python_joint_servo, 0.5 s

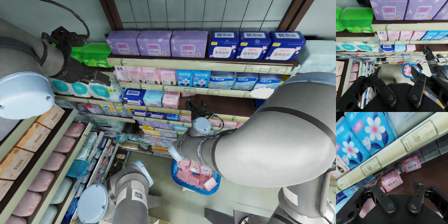R joints -37 -123 -118 -120 -46 209, 623 -7 85, 99 15 -2, 12 -86 -49, 88. L joints -46 -54 -111 -84 71 40, 375 360 427, 47 -1 -88, -1 -100 0, 88. Camera 73 -4 764, 52 19 -83, 20 -98 -10
right.servo_j([-0.647, -2.155, -2.054, -2.090, -0.797, 3.647])
right.gripper.move(0.088)
left.servo_j([-0.802, -0.941, -1.937, -1.469, 1.231, 0.695])
left.gripper.move(0.088)

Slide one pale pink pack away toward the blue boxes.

right.servo_j([-0.651, -2.217, -1.976, -2.088, -0.741, 3.922])
